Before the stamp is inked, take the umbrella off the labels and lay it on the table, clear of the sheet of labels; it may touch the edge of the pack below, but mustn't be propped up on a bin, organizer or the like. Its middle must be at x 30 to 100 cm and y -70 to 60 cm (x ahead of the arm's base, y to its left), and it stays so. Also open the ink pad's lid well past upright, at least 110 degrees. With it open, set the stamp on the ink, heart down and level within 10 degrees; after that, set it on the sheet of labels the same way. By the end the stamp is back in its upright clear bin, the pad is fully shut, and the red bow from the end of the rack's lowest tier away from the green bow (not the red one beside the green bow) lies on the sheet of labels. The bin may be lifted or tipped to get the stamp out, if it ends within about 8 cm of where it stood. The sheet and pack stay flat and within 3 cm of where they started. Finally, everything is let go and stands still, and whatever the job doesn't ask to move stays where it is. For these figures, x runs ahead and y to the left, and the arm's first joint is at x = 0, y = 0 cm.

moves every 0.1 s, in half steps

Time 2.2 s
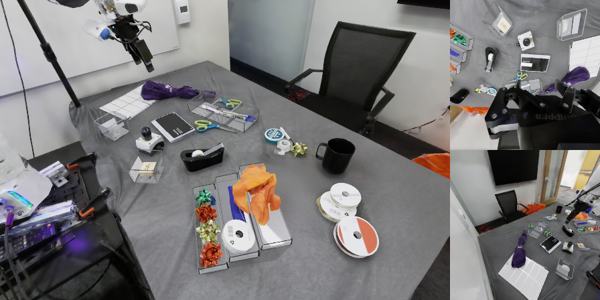C541 R428575444514598515434498575089e340467357

R501522480496510512500
R501544462491520524500
R502562444487528536500
R506570438485534542500
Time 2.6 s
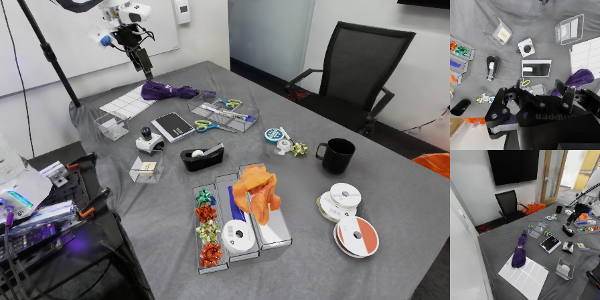C541 R427582438505599510441495580089e343467359

R510570440483536543500
R510568444483536545500
R508568446483536545500
R508568448483536545500
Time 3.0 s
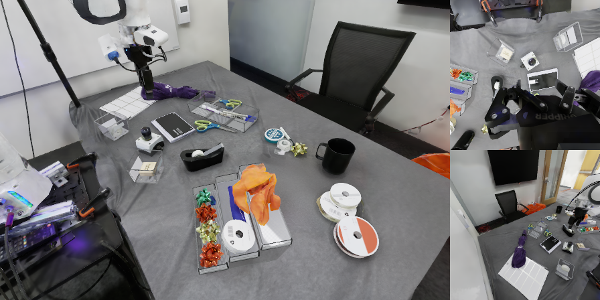C541 R428593428485599502457492590089e353469365

R508568448483536545460
R508566448483536545460
R508566448483538545460
R510566448483538543464
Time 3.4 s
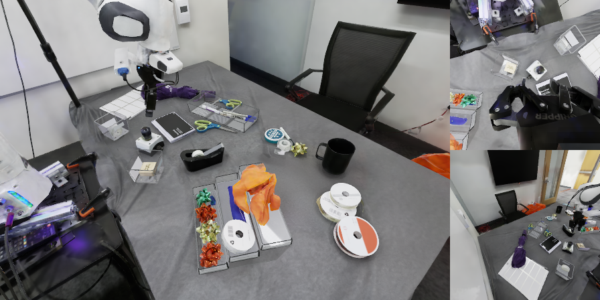C541 R428603418465594498475492596063e365472371

R510566448483538543473
R510566450485536546482
R507560454485534544492
R509554460487532540500
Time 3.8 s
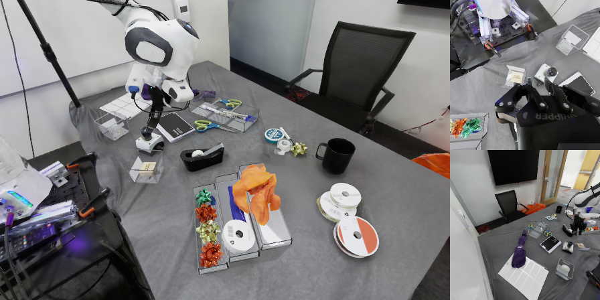C541 R428614409446584499492497600040e378479376

R509544470487528534500
R508526484491520524500
R506516490493516520500
R504510492493516518500
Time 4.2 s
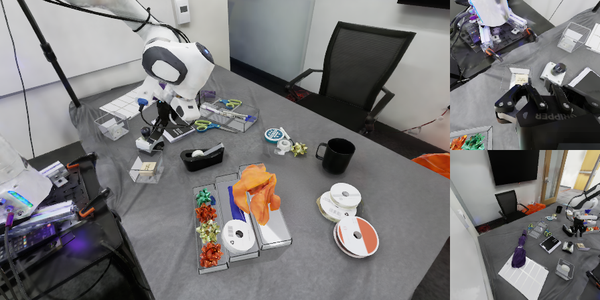C541 R429620405437578500501501600041e387485379

R502506492495516518500
R502506490496514516500
R502506490496514516500
R502506492496512514500
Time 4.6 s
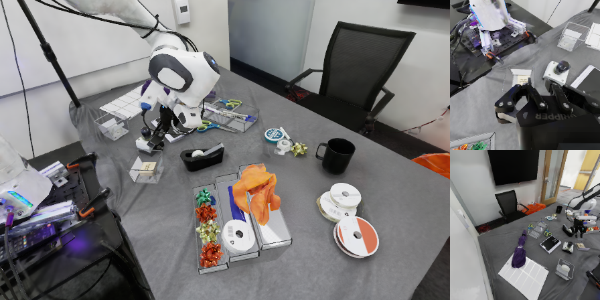C541 R429623402433574501506504600041e391488379

R502506494496512514500
R502504494496512514500
R502500498498510512500
R502496500498508508500
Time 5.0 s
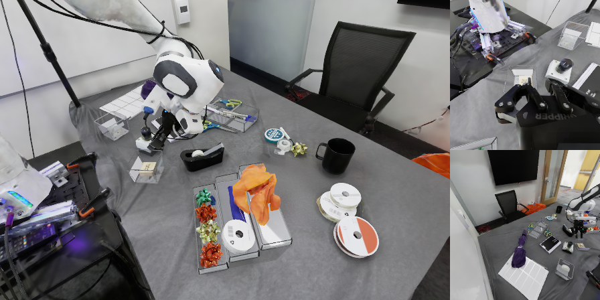C541 R430625401431572502508505600041e394490380

R502492504500508506500
R500490506500506506500
R500488504500506506500
R500488504500506506500
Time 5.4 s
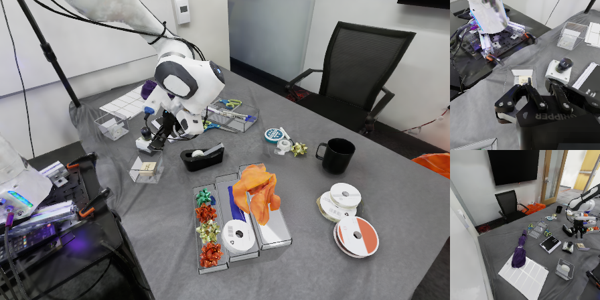C541 R430624401430571503509506599041e394491380

R502492502500506504500
R502496502
hold
hold
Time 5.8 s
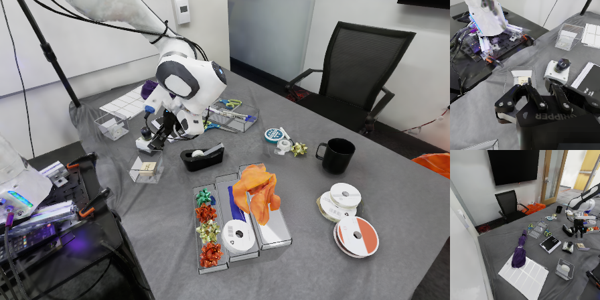C541 R430623401429570504512506599041e395491379

hold
R492518500
R486534502
R482544501
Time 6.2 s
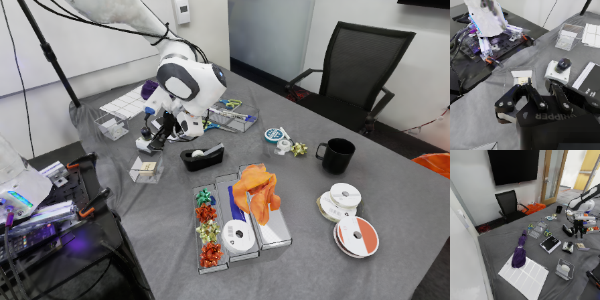C541 R429625401428569504512506599041e396492380

R486540502
R488540502
R490536504502496494500
R492534504502496494500
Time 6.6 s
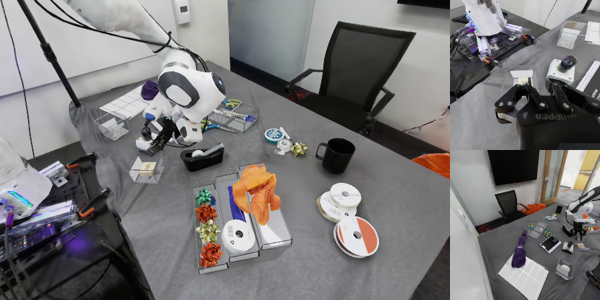C541 R427630401427568504512507599041e398494381

R492532504502496494500
R492530504502498494500
R492530504502498492500
R492530504504496492500
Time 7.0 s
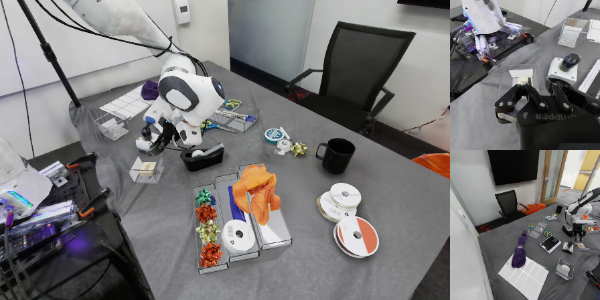C541 R426633401427568504513508599041e399496381

R492526502504496492500
R492520502504496492500
R494514502504496492500
R496510502504496492500
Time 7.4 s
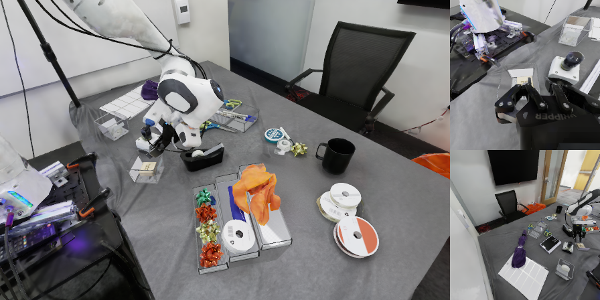C541 R426634402427568504513508599041e399496382

R496510502504496494500
R496510502504496494460
R496506502504496494460
R496502500502498496463
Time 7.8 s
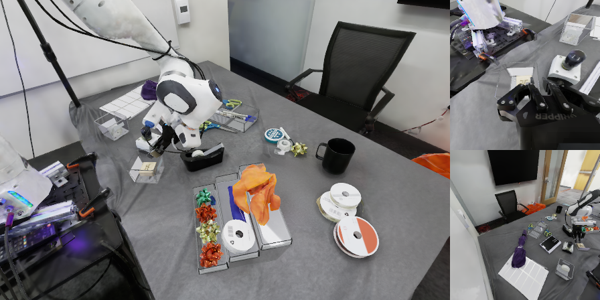C541 R426636402428569504512507599024e399496382

R498498500502498498472
R498494500500500498481
R500492500500500498490
R500494500
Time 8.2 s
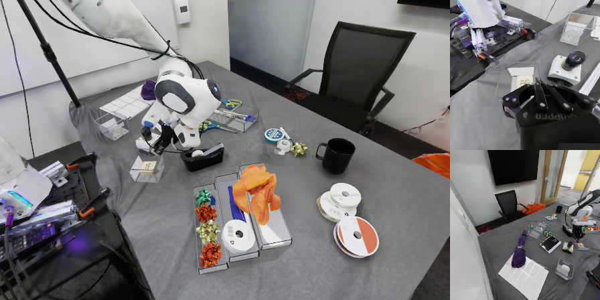C541 R425636402429570504511506599003e398496382

R500496500
hold
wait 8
R506466488498504494498
R513432480496510488498
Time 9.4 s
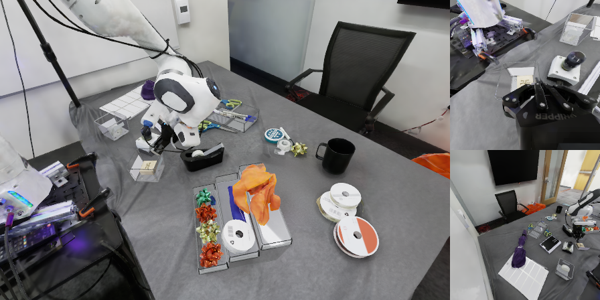C541 R426634402430571504512506599003e397494381

R525430463493518474498
R532438449491524462498
R532454437489528456498
R526468433487528454498
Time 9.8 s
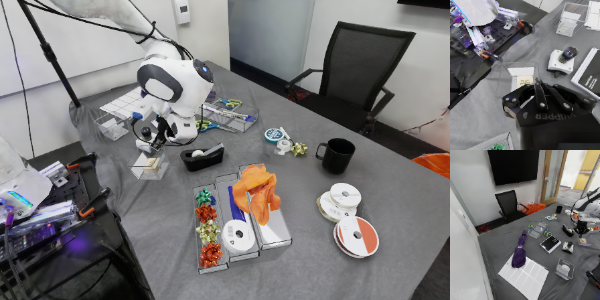C541 R433626395444582510525505597003e388484376

R522476433483530455498
R520482435481528455498
R522484437479528455498
R524484439477528455498
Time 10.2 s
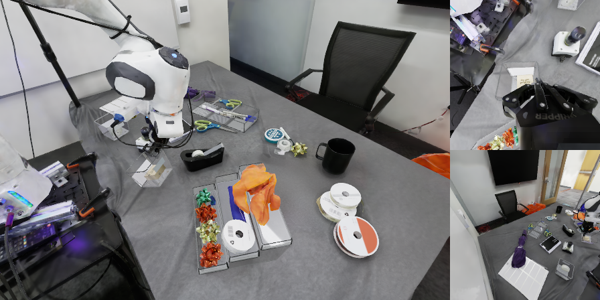C541 R437624385466593510540505591003e377477370

R522486439477530457498
R522490441477530457498
R522494443475528457498
R524496445475528457498
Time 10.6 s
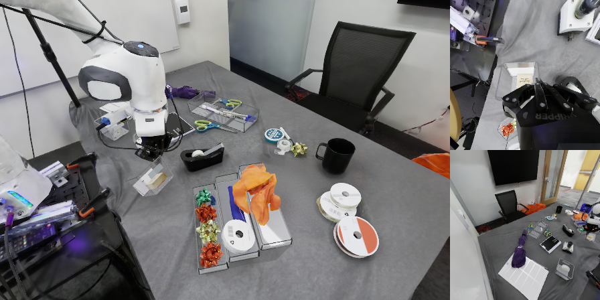C541 R441624376488599501555506583003e370473366

R524498449473528459498
R524500451473530461498
R525502453473530461498
R525504453473530463498
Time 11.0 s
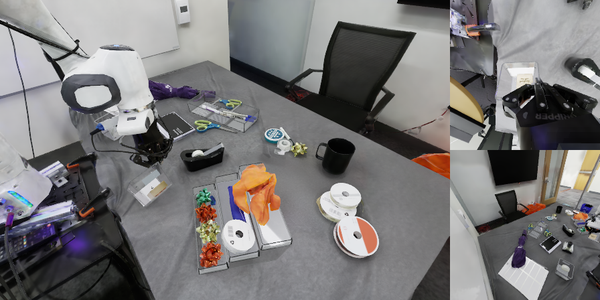C541 R443625368506599486568506573003e368472364

R527510455473528463498
R531514453469530465498
R536524451467530465498
R542530449463530467498
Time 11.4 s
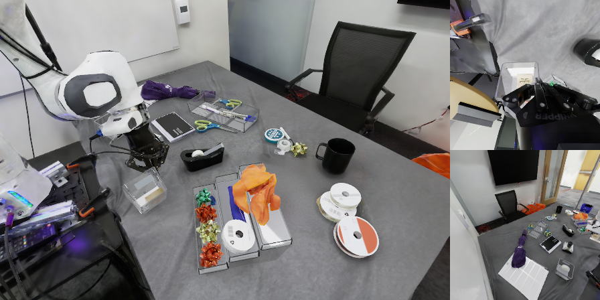C541 R443626362519594472579502562003e369473365

R550534445457530469498
R556532442453530469498
R562526444449528470498
R562522444447526470498
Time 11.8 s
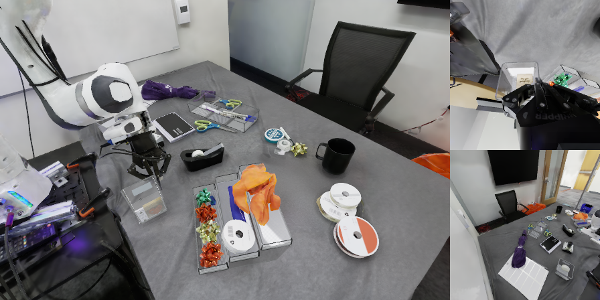C541 R445630355524584451589502546003e375477375

R562518446449524472498
R559516452451520476498
R553514462461516481498
R543510475470510487498
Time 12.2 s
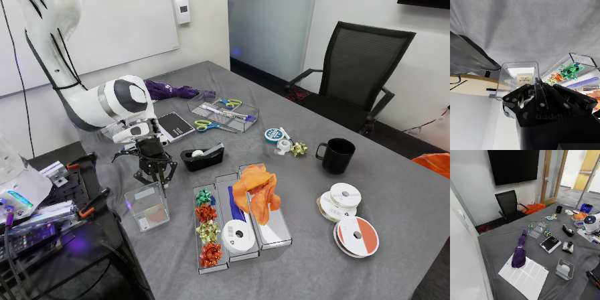C541 R449632350525572435593500536003e380483387

R535506483480504491498e520538553
R528500489486500496498
R526496491488500498498
R524496495482500493498
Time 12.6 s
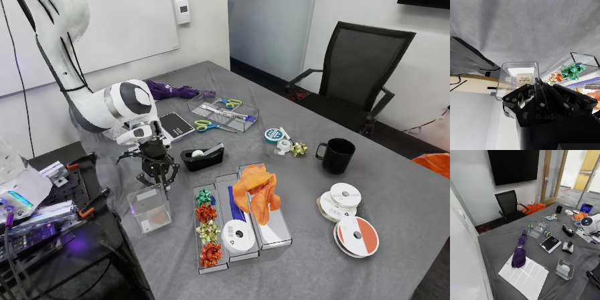C541 R451633349526567431594499534003e381486392

R522498497474500491498
R516506504468498489498
R510512510464498487498e497566598
R508516514464498485498e491576608
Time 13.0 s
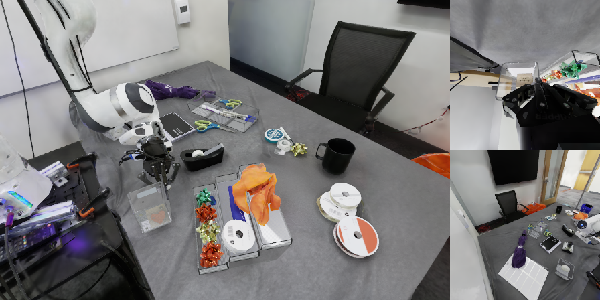C541 R451633350528558423594499534003e381490399

R510516514462498485498
R516510506470496489498
R520506499480496493498
R520502495488498496498
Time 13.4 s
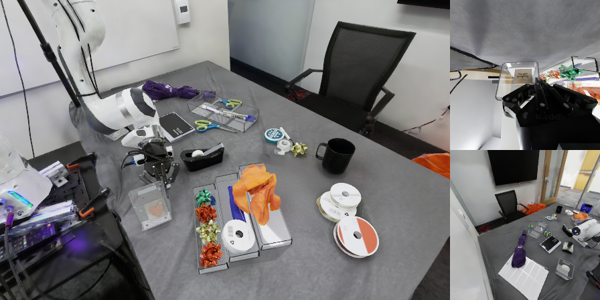C541 R450635352532547418594498535003e379498409

R518498493492500498498
R516496494494500498498
R514496494
R510500496
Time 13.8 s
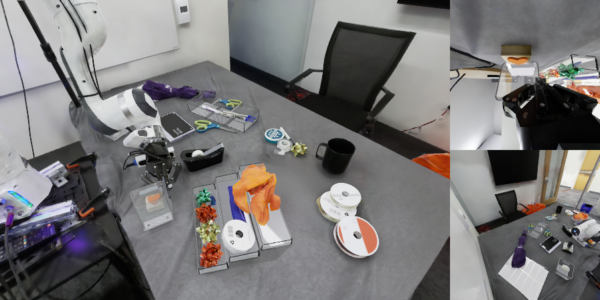C541 R452634352532545417594498535003e379499410

R506502496
R504504496
R500504498
hold
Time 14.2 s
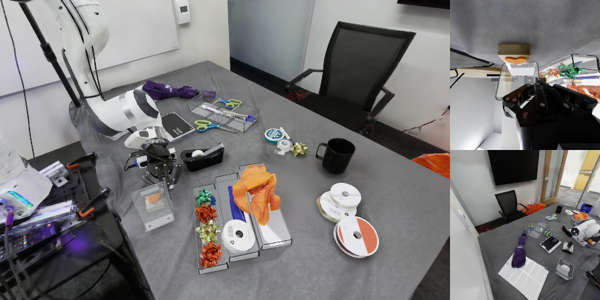C541 R452635351532544416594498535003e379500411

hold
R498500504
R498500504
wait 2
R504480490516500508498
R509460478530500515498
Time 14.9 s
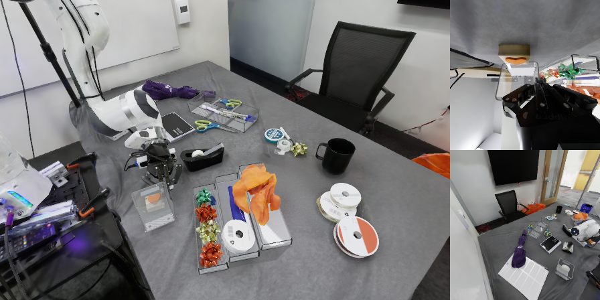C541 R452635351532544416594498535003e380500411

R509448476543500519498
R501440478555500524498e475376351
R480448501561498526498
R463460529563496526498
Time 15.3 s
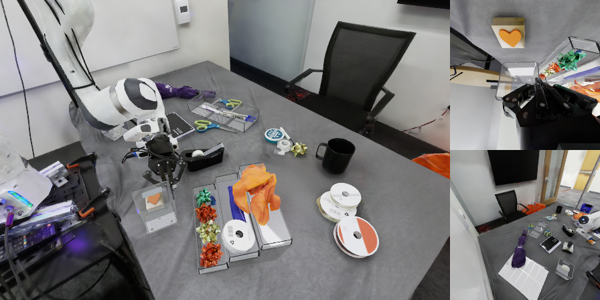C541 R456627346525564427594500533003e379487394

R450474553561496526498
R444480564561496526498
R446482568561496524498
R448484568561496524498
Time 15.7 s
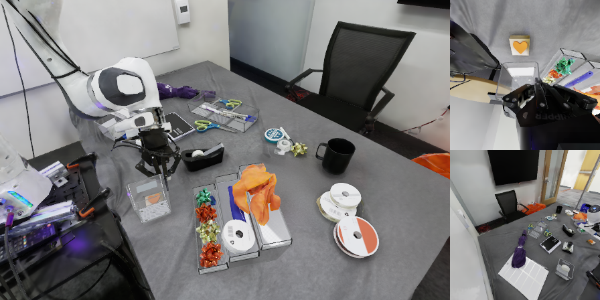C541 R451625352516583447594503533003e374477378

R450482569559496522498
R452480569559496522498
R454480569559496520498
R456480569557494518498
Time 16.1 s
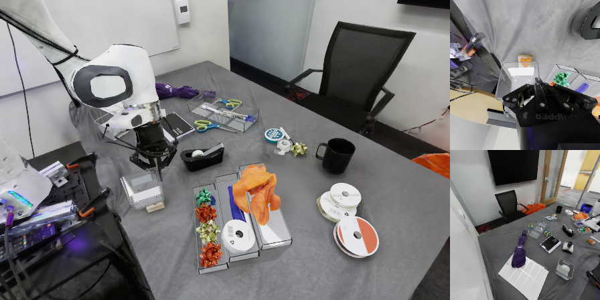C541 R446623359505595468594507533003e369473368

R458480569558494516498
R458482567556496516498
R458484565554496516498
R456486563551498518498
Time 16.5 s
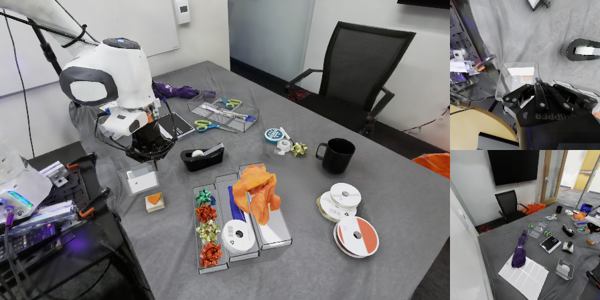C541 R440621370493600499593507536003e365471362

R456488563551498518498
R458492563551498518498
R464500561551498518498
R468506561549500518498
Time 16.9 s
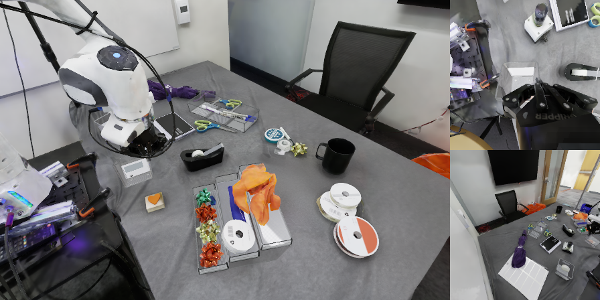C541 R432620381483595527592506538003e364471362

R470518557547500519498
R472528553543500519498
R472540551541500521498
R475546547537500521498
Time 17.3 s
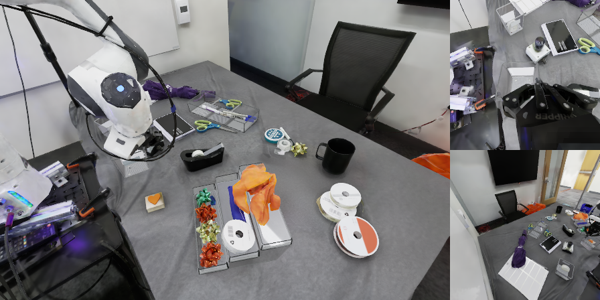C541 R427621391475584549592504540003e369472365

R483544528526500517498
R489550518518500513498
R494550512514502510498
R494548510512502510498
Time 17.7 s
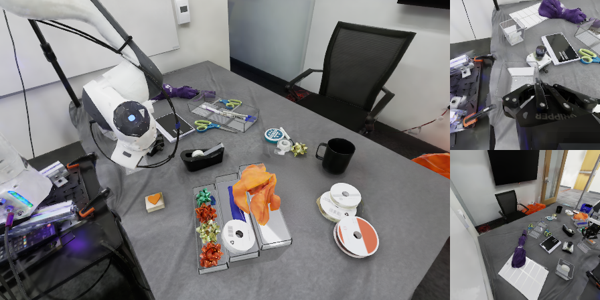C541 R423626399469573561591504541003e378478372

R494544502508502508498
R498542492502502506498
R500540488
R502536486
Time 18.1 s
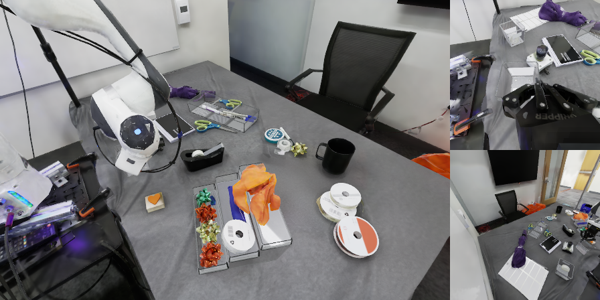C541 R423630400467569564591504542003e384481375

R502536484496504504498
R500536484496504504498
R501536482496504504498
R501532482496502504498
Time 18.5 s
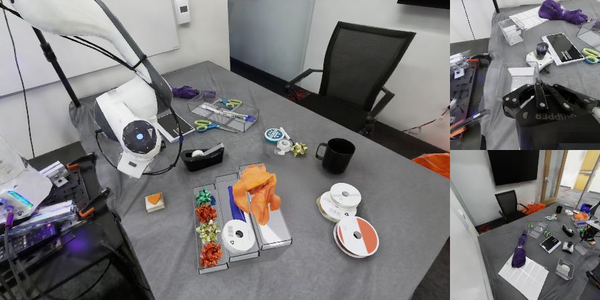C541 R423632400467569564591504542003e386483376

R501526482494502504498
R501522482494502502498
R500518484494504502498
R498516484496504502498
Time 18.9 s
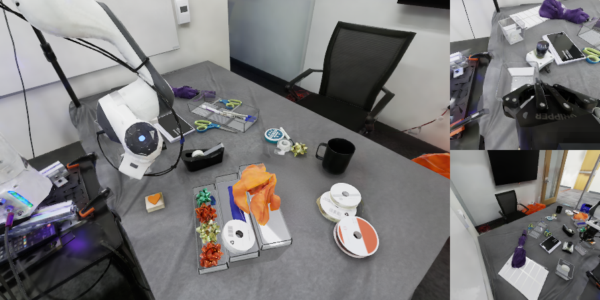C541 R423633400467569564591504542003e387484377

R499516482496504502498
R498514484496504502498
R500512486
R500508490
